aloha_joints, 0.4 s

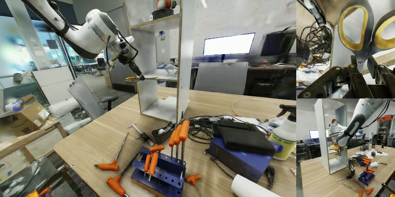R joints 35 17 -23 -114 -36 145 83, 672 92 339, 40 -35 -85, 66 75 1, 21. Camera 203 -278 479, 73 53 -42, 55 -83 -8
[0.605, 0.297, -0.396, -1.997, -0.628, 2.532, 1.448, 0.25]

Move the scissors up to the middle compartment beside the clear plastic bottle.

[0.531, 0.308, -0.343, -1.911, -0.511, 2.585, 1.092, 0.00]
